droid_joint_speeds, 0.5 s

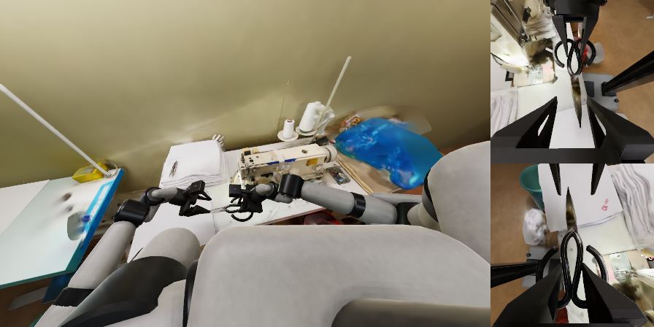R joints -19 40 -65 -130 -4 48 -38, 311 92 138, -6 62 -79, 100 7 -1, 33. L joints 52 56 49 -141 18 6 -85, 307 219 165, 6 -73 -69, -100 -8 0, 49. Torso joints 693. Base. Camera 63 61 669, 68 2 -74, 0 -100 -2

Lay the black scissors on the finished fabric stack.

[0.00, 0.00, 0.00, 0.01, 0.01, 0.00, 0.01, 1.00, 0.00, 0.03, -0.14, -0.02, -0.06, 0.00, 0.13, 0.44, 0.000, 0.000, 0.000, 0.000]
